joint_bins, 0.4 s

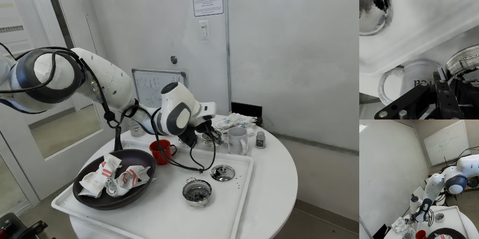R joints 6 75 -20 -67 9 167 25, 832 -141 63, 45 -26 -86, 47 88 -2, 11. Camera 139 -517 585, 69 57 -45, 57 -81 -14

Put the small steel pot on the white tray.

127 127 130 128 128 128 126 0
